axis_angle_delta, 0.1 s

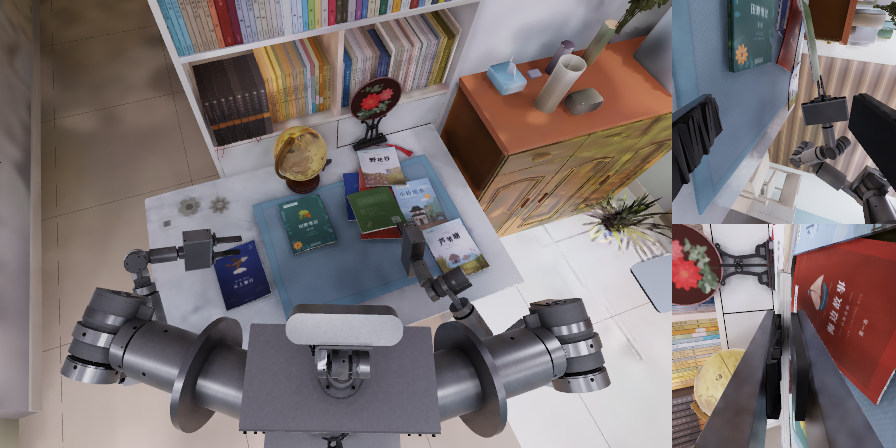R 493 -220 146, 92 19 -36, -35 -8 -93, 5. L 398 334 159, 30 -91 -28, 19 -23 95, 68. Camera -146 24 1358, 47 -1 -88, 1 -100 2

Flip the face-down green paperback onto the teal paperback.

right position: -0.1 0.7 0.6; rotation: 0.39 -0.92 0.01 1.1; gripper: 0.0
left position: 0.0 0.0 0.0; rotation: 0.81 -0.19 -0.55 0.1
